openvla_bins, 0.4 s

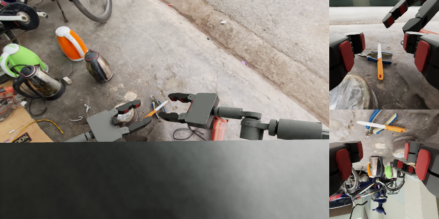R 14 -20 913, -74 -9 67, -43 82 -37, 106. L -120 10 896, 81 -39 44, 54 78 -30, 106. Base. Camera 979, 0 -41 -91

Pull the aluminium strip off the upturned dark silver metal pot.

128 128 128 128 128 128 255 128 128 128 128 128 128 254 134 141 135
